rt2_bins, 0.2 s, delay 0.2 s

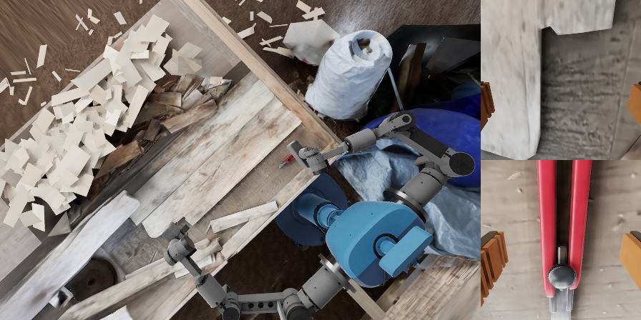R 381 -80 44, 1 0 -100, -99 10 -1, 56. L 514 584 105, 17 0 -99, -99 0 -17, 67. Camera 523 173 1306, 3 -3 -100, -69 -72 0

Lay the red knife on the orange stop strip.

0 129 129 121 128 128 127 45 128 128 128 128 128 128 0
